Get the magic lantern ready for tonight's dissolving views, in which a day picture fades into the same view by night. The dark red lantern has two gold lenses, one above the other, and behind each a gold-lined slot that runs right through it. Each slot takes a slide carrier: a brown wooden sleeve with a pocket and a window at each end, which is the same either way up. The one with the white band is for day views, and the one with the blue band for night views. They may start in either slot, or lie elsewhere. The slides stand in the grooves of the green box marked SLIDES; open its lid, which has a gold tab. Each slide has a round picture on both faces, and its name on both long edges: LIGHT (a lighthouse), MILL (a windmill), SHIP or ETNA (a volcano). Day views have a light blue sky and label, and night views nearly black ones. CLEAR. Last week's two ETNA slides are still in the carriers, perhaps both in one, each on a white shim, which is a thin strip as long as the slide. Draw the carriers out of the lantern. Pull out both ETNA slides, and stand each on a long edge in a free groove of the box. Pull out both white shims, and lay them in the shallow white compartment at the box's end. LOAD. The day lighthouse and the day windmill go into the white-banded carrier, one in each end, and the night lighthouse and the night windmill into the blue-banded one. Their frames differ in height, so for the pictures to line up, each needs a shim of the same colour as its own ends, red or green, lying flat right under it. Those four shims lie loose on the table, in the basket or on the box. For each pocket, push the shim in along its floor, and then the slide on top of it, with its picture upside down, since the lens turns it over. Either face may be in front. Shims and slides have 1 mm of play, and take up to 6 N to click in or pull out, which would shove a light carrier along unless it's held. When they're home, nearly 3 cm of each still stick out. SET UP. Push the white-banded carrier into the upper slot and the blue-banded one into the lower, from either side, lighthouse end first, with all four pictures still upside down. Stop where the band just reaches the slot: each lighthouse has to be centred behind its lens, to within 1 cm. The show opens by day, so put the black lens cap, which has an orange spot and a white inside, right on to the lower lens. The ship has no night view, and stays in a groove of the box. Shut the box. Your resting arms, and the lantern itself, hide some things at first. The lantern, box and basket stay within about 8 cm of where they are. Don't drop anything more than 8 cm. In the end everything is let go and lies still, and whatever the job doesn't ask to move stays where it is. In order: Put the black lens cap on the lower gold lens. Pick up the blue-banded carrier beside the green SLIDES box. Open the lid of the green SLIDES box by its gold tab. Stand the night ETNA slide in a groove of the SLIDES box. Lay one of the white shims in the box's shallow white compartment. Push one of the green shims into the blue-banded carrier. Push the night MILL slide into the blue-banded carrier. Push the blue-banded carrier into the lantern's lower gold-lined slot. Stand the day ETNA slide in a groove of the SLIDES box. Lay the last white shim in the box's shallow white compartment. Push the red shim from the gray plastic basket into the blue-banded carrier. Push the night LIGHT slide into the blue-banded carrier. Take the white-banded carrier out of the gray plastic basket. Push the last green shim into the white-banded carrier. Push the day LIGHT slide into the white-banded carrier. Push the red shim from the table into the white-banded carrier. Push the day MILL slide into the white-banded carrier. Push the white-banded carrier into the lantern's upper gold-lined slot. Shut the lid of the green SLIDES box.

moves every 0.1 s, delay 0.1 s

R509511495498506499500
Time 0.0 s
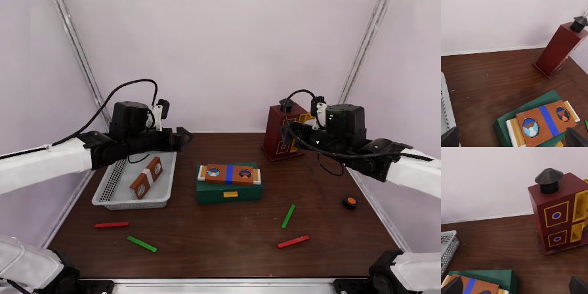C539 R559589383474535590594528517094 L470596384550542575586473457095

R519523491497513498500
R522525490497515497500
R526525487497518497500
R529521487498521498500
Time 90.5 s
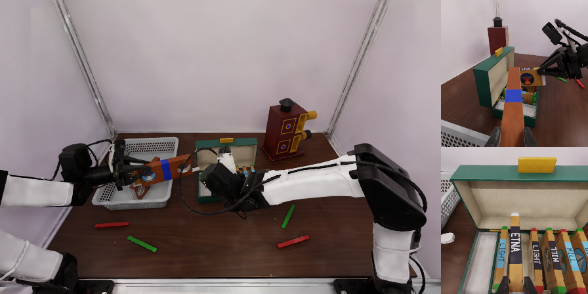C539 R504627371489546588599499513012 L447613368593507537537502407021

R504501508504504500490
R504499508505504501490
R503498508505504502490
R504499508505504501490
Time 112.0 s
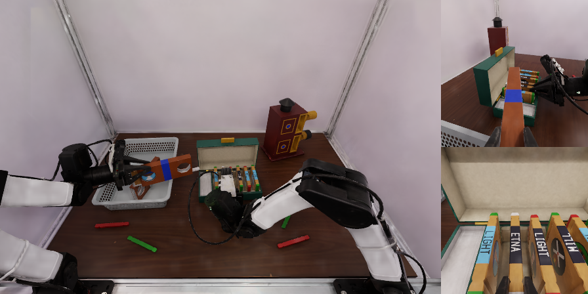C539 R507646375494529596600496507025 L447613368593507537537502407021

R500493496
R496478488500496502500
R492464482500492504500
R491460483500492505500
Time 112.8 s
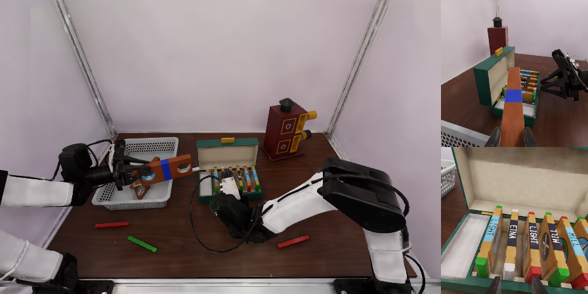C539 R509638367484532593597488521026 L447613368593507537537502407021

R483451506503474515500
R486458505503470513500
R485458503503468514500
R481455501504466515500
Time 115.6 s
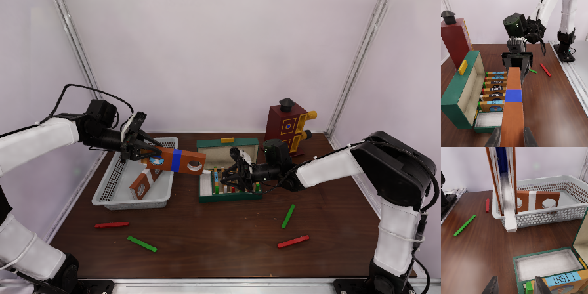C539 R502627368404526506508505600031 L459596367596529504503504400021

R488470496506491509500 L500499499
R490471496506492508500
R493471497506492508500
R493472497506493508500
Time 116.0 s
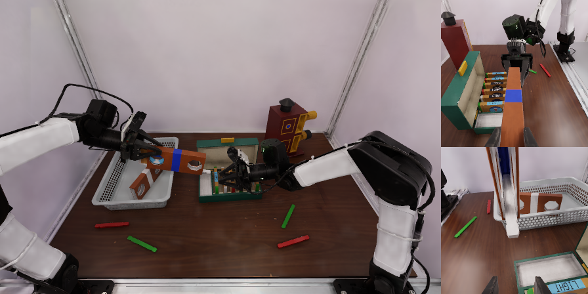C539 R500626367404526505507504600031 L459595366596528504503504400021

R493472497506493508500
R493472496506493508500
R494474497505493508500
R496480496504494506500
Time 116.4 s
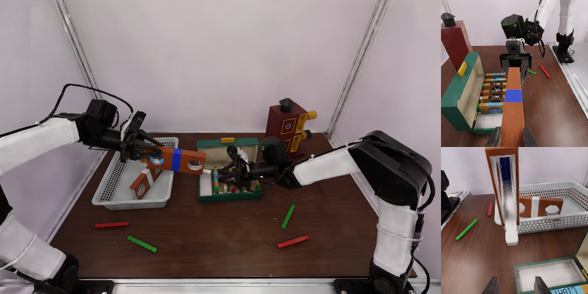C539 R499622368403523503503502600031 L459595366596527504503504400021

R498487496503496504500
R500494498501498502500
R501497500
R501498501
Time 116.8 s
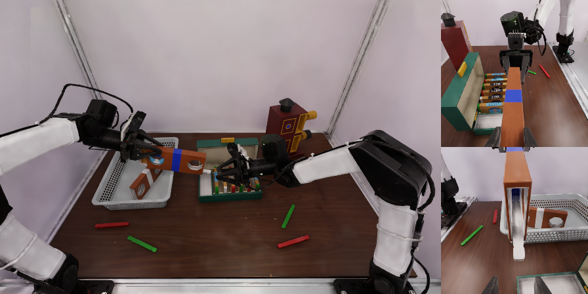C539 R498619366402519499499499600031 L459595366596527504503504400021

R501499502
R501500502
R501500502
R501500502
R501500502
R501500502
R501500502
hold
R494499503500502500500
R488498503
R489498504
R486501502500501500500
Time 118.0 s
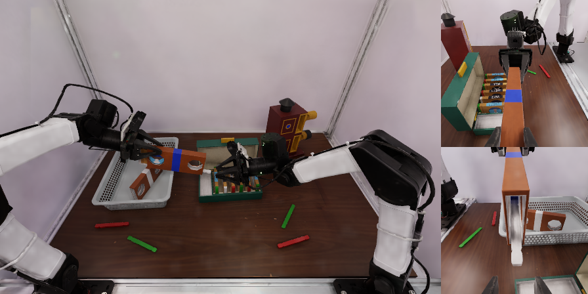C539 R497616368401517500500497600031 L459595366596527504503504400021

R486508500
R485510501
R488511500497501499500
R489510500
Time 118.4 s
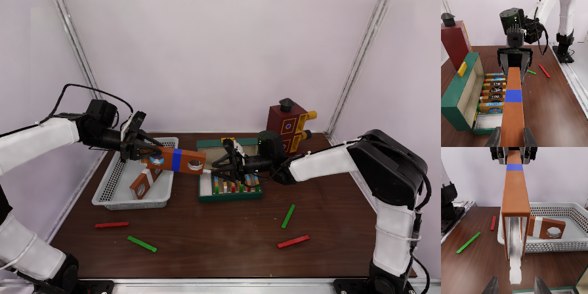C539 R493616367401516500499496600031 L459595366596527504503503400021

R489510500498500499500
R487509500
R486508500
R489508499
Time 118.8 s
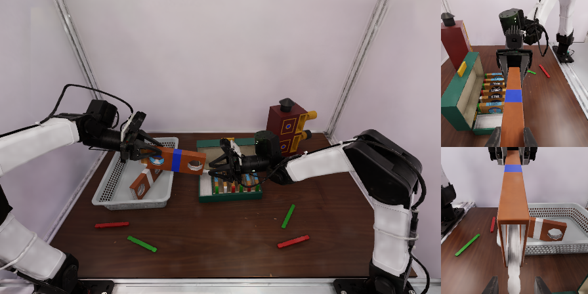C539 R491616368401516499499496600031 L459595366596527504503503400021

R492509499
R494510499
R495511500
R495511500
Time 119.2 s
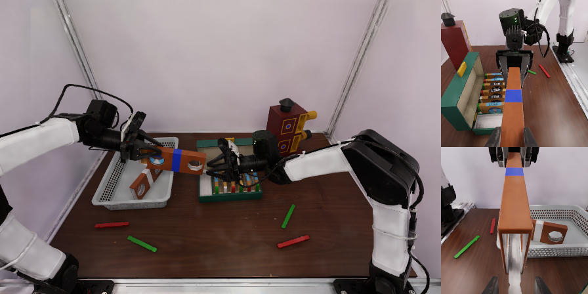C539 R490615368401516500499496600031 L459595366596527504503503400021

R496510499
R498506499
hold
hold
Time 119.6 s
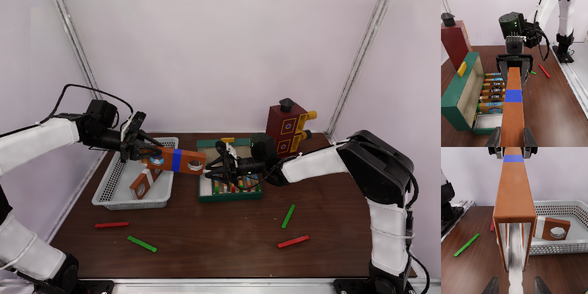C539 R489618367402517500499498600031 L459595366596527504503503400021

hold
R500499500500500500470
R500499500500500500470
R500499500500500500485
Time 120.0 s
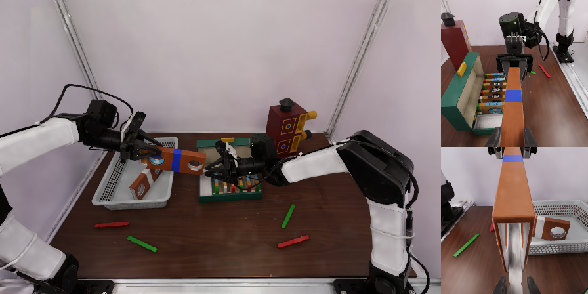C539 R489618367402517500499498600012 L459595366596527504503504400021

R500499500501500501490
R500499500501500501490
R500499500501500500490
R504504502499500499490 L499501501500499501490
R508509503498501498490 L497501503500498502490
R511507503 L498501502
R513506502499500499490 L499501501500499501490
R516503498501499500490 L501500500
R520499496502498502490 L501500499499501500490
R532502496502497501490
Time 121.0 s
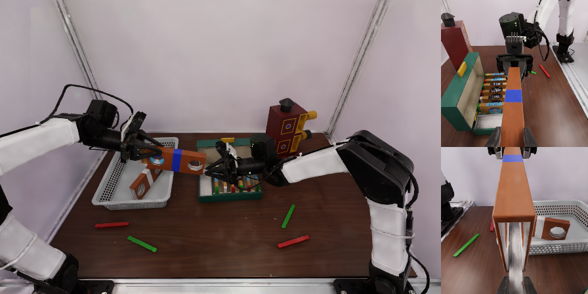C539 R490618367401516500499498600011 L460595366596527503502504400021

R543505497501497500490
R552507498
R553507499501498500490 L499498501
R550506499501502500490 L499498500
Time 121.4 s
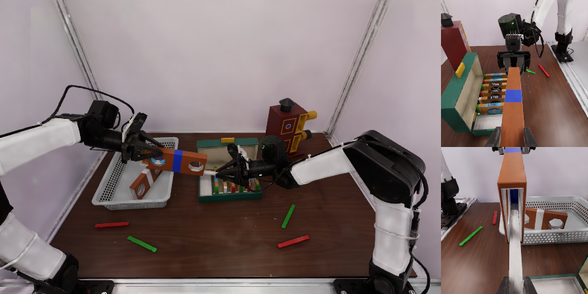C539 R501622367402517499498499600012 L460596366596528503501504400021

R547505500501504500490 L499498500
R530501499500511498490 L487497509499493500490
R514498500499517497490 L474496517500486500490
R503495499499515497490 L473495518501486500490
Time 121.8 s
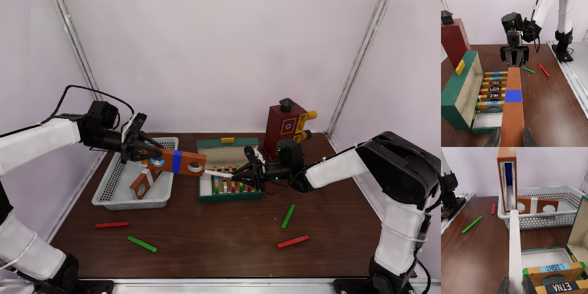C539 R512624368402520507507501600012 L457596368596528506506502400021

R495494497498518497490 L468496517502483500490
R493495499496521497490 L466496514503482501490
R497499499496519497490 L472498510502485501490
R497498500495521496490 L468499511503484502490
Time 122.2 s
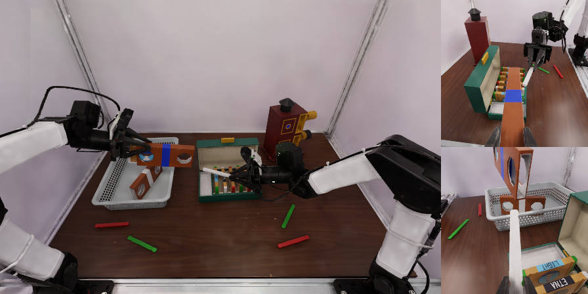C539 R508623366405523520521502598012 L447595372594526521522501402021

R498499504494524496490 L465501511503483502490
R496500502493528494490 L472504508502486503490
R495501501493530494490 L482503506502490503490
R497502503492531493490 L495501504503495503490
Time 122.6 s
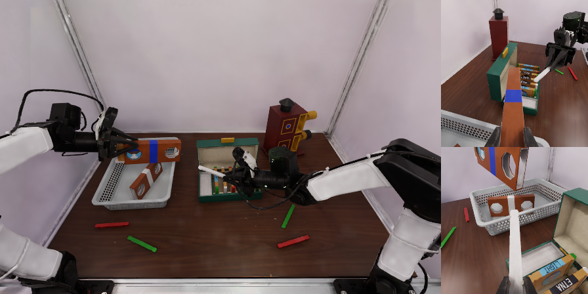C539 R503623364411528537539504592012 L438595375591526533534500406021

R498500507493533494490 L498502503503496503490
R498495511494534495490 L499502502503497503490
R498490511495534496490 L500502502503497504490
R498493511495534495490 L500501502502497503490
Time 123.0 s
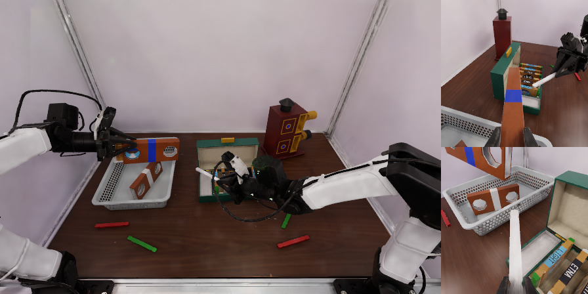C539 R498623363425536556562506578012 L438595375590526534535501406021

R500499511493534494490 L499501502502498503490
R501509511492534492490 L500502502
R503515510492534491490 L501502501
R505518510492534490490
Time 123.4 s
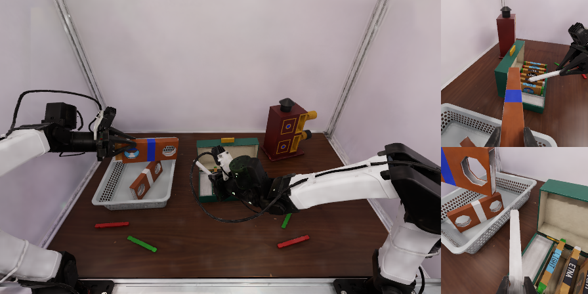C539 R493619364443541572580508559012 L437595376589528537537504407021

R505518511493534490490
R506522515493534490490
R508526518493533489490
R512534522494531490490
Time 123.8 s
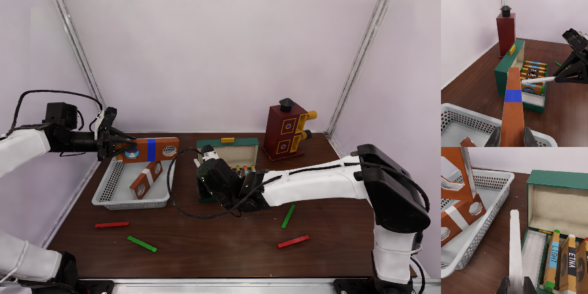C539 R487622367466548581594508534011 L438595376589528537537504407021

R516538522495527490490
R519537520496523491490
R519528517498518493490
R518520513500513494490
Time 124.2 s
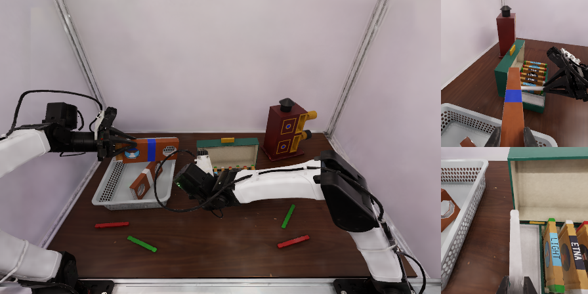C539 R486633372484555582599505515011 L438595376589528537537504407021

R518515511501509494490
R517513510502507494490
R515512510502506494490
R514512510502505495490
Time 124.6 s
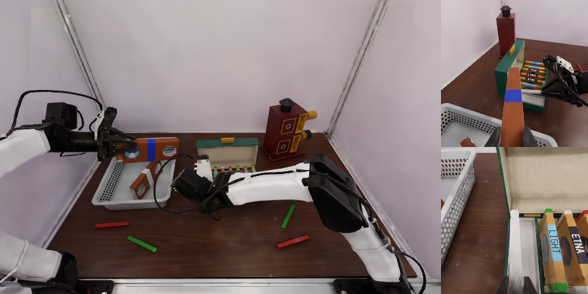C539 R487637372488556582599503512011 L438595376589528537537504407021

R513511510502505495490
R513511510502505495490
R513512510502505495490
R512510509502505496490
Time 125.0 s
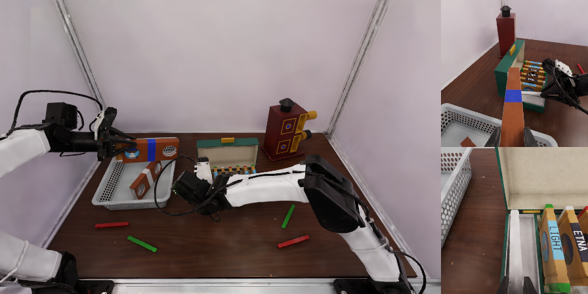C539 R487641372490556582599502512011 L438595376589528537537504407021

R512505509503504496490
R512502510503504497490
R512501510503504497490
R513501509503504496490
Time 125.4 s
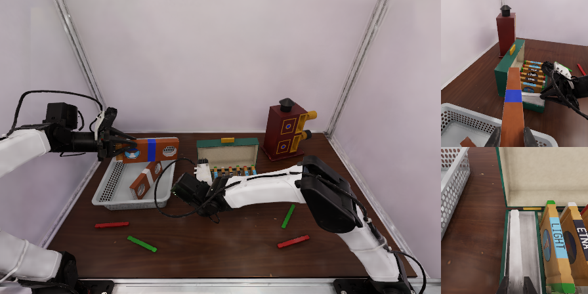C539 R486641372489556582599502511011 L438595376589528536537504407021

R514502509502504496490
R513502507502504496490
R510503505501503496490
R507504501501502497490
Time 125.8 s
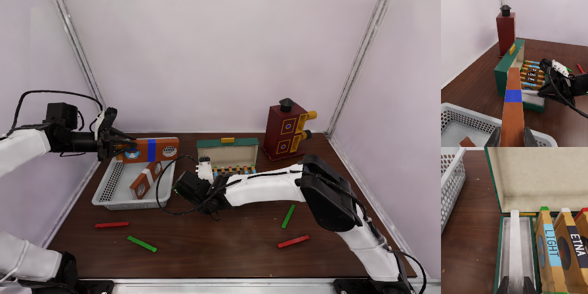C539 R489641375493554584600501508011 L438596376589528536537504407021

R504505498500500497490
R503506497
R501505497
R500502498
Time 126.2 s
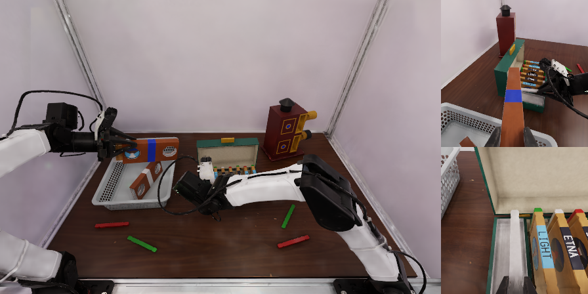C539 R490642375495554584600499507011 L438596376589528536537504407021

R499501498
hold
R498506499
R498510501500500501490
R498511501
R498511501
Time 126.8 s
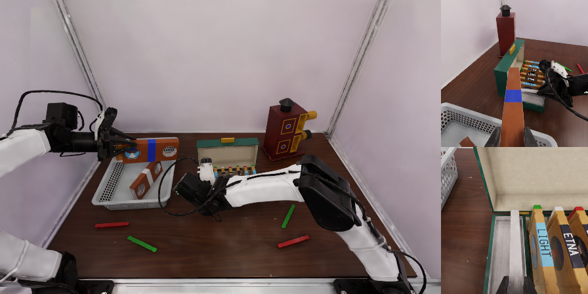C539 R491644375495555584600498507011 L438596376589528536537504407021

R497508500
R497506501
R497506501500500502490
R497507501
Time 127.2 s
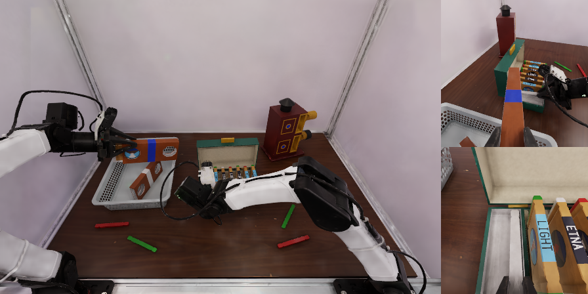C539 R491647375496555583600497507011 L438596376589528536537504407021

R496505501
R496501501
R496499501500500503490
R496499500500500503490
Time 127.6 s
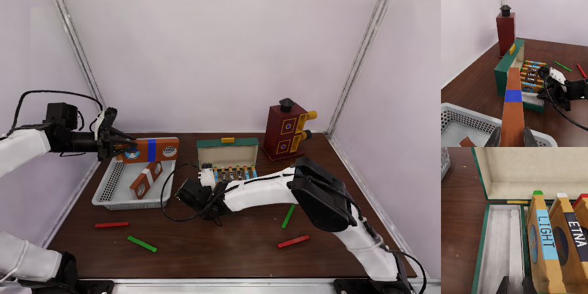C539 R491648375496555583600496507012 L438595376589528536537504407021

R495499500500500503490
R496499500
R496499501
R496499501
R497499500
R497499500
R498499500
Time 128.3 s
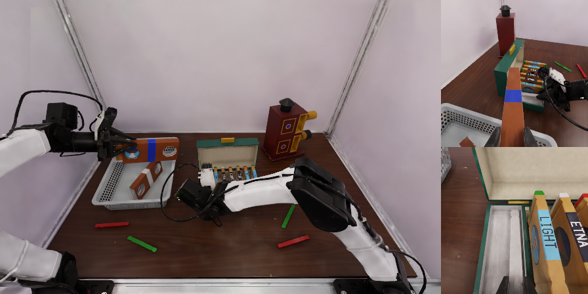C539 R491649375496555584600497507012 L438595376589528536537504407021

R498499500
R498499500
R498498500
R498498500
R498498500
R498498500
R498498500
R498499500
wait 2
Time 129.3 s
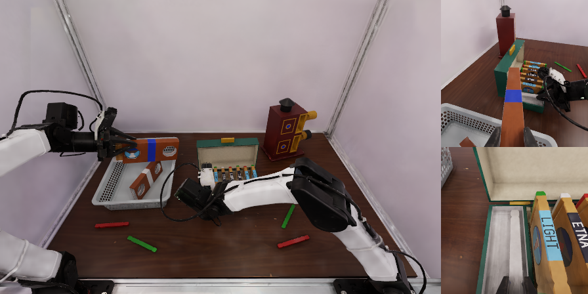C539 R490648375495555583600498507012 L438595376589528536537504407021

hold
hold
R501501500500500499516
R502501500500500499516
R503498499500500498514
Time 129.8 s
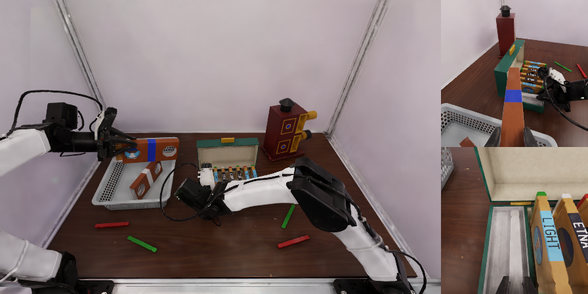C539 R490648375495555583600499507026 L438595376589528536537504407021

R504495498499500497500
R504481497498498496500
R503467496498497495500
R491454485497489496500
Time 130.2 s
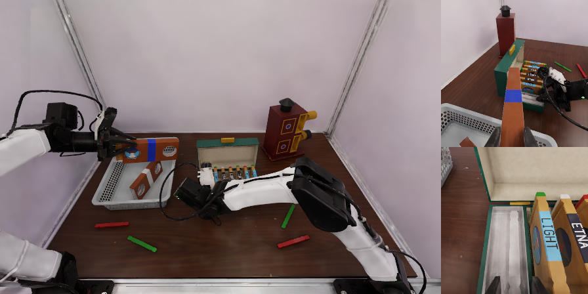C539 R490647374496556583600496507026 L438595376589528536537504407021

R480441475496482498500
R472446465496476499500
R466454457496473500500
R472470462497477500500
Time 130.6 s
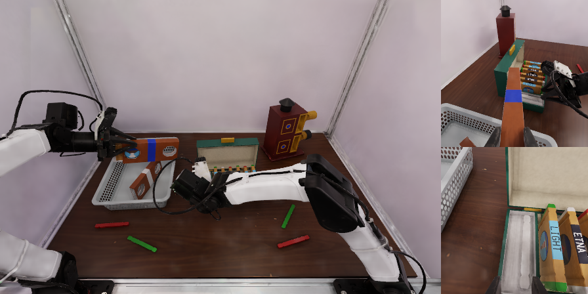C539 R484636368484560579597496523026 L438595376589528536537504407021

R474487463496477498500
R475495463496476497500
R480494469497480498500
R479497464497478498505
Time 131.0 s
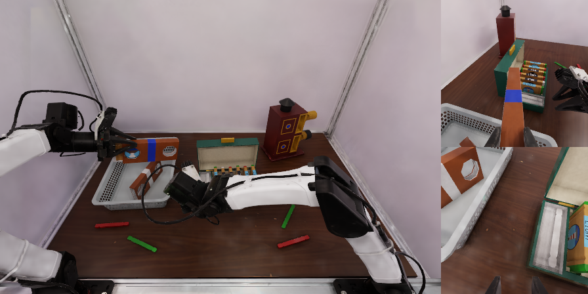C539 R476637359471564571591494542026 L438595376589528536537504407021

R477499461496476498505
R481498466497479499500
R479499463496478499500
R477502460496476498500
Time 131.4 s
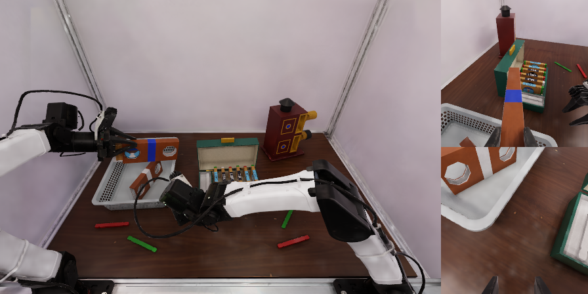C539 R470639350461568562582494557031 L438595376589528536537504407021

R481501465497479498500
R478505461496477498500
R476508459496476498500
R478507465497479498500
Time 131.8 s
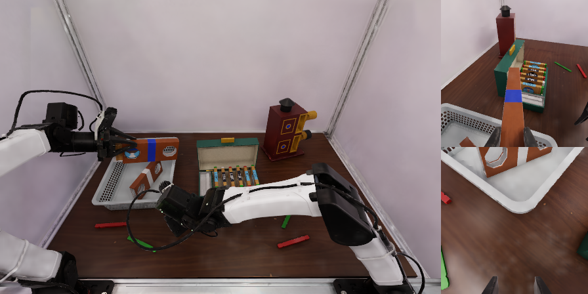C539 R465641341453572550570495572031 L438595376589528536537504407021

R477510464497479498505
R477509466496479498505
R479508468496480498500
R483506472497483499500
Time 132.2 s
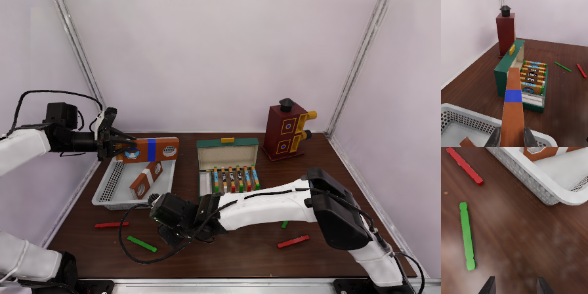C539 R459645333447575539557497582035 L438595376589528536537504407021

R486505475498486498500
R488505477499488498500
R487504480499489499500
R490504482499490499500
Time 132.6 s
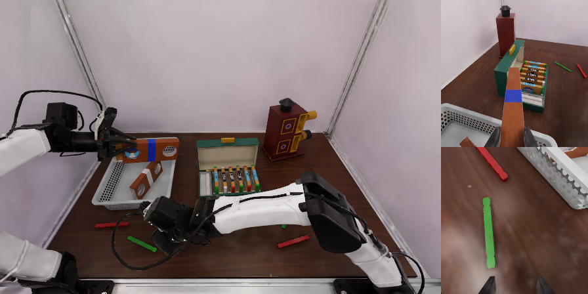C539 R456646328444576532549499587035 L438595376589528536537504407021

R492504484499491499500
R492503484499492499500
R492503484499492499500
R492503484499492499500
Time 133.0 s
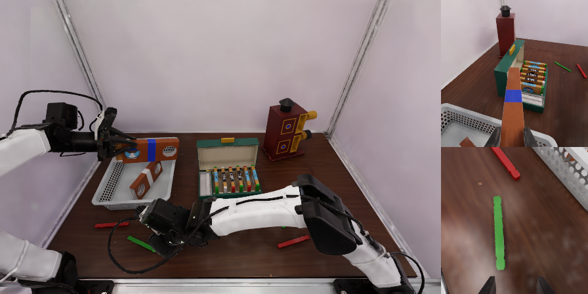C539 R454647326443577529545500589035 L438595376589528536537504407021

R494502486500493499500
R497501488500494499500
R498500490500495499500
R498500491500496500500
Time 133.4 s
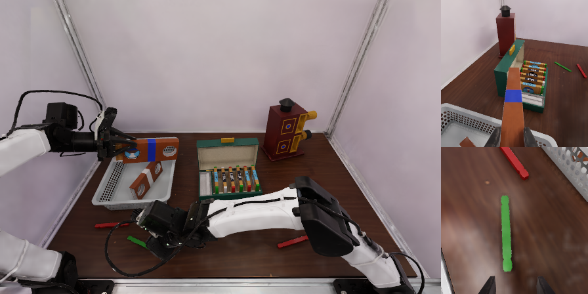C539 R453648325443578527543500590035 L438595376589528536537504407021

R498499491500496500500
R498500491500496500500
R498499492500496500500
R499499495
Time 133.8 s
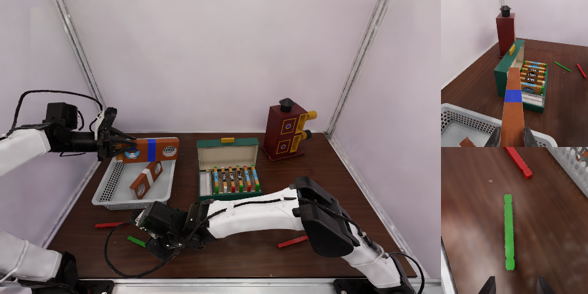C539 R452648323443578526541500591035 L438595376589528536537504407021

R499499498
hold
hold
hold
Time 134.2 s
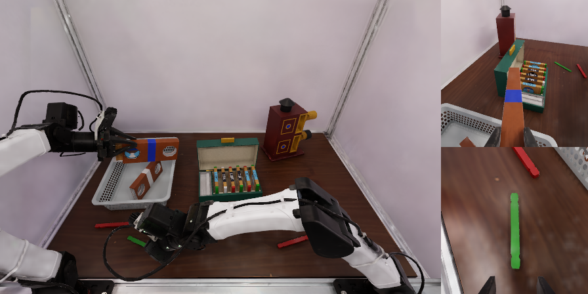C539 R452648323442578525539500592035 L438595376589528536537504407021

R494507503
R488514505500500502500
R486516505
R488519505
R491515506
R490509507501500503500
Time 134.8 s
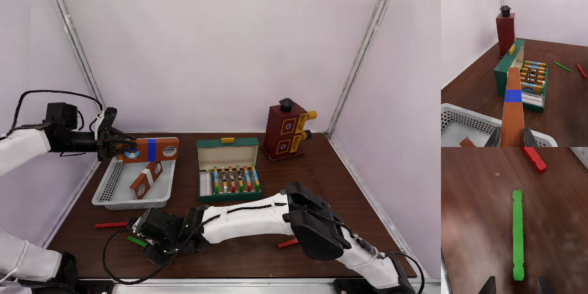C539 R450655323443579524538500592035 L438595376589528536537504407021

R490504507501500504500
R492504506501500503500
R495505506
R496506506
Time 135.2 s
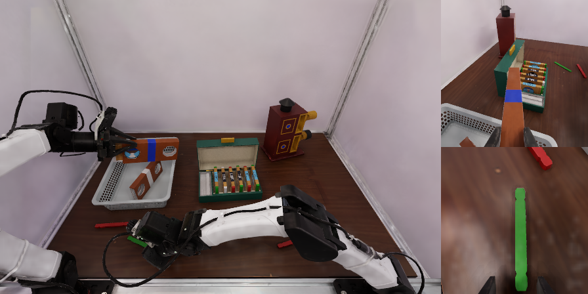C539 R448657323442578524537499593035 L438595376589528536537504407021

R497507506
R499509505500501501500
R500509505
R501509504
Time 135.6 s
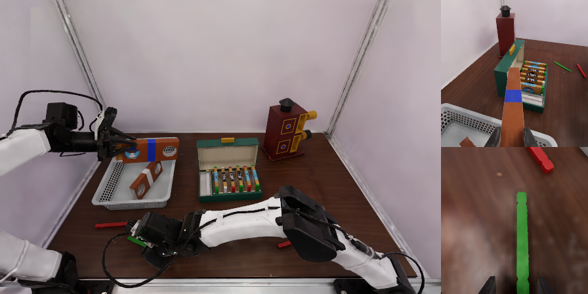C539 R447657323441577524537500593035 L438595376589528536537504407021

R502508505
R502507504
R502506505
R502506505
R502507504
